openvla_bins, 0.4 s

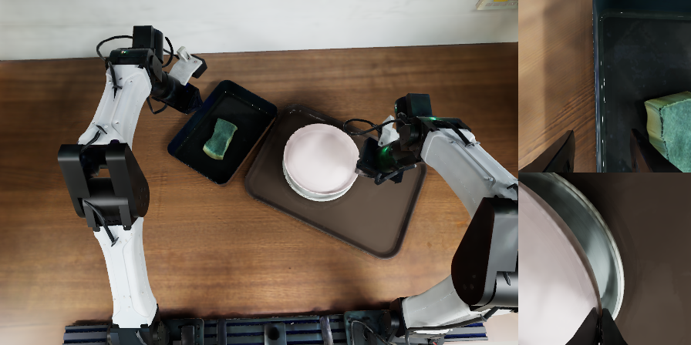R 238 -5 773, -31 24 92, 89 42 19, 3. L -166 -177 827, 36 7 93, 82 45 -35, 36. Camera 790, 0 -36 -93

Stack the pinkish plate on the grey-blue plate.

128 128 127 129 128 128 0 128 128 128 128 128 128 94
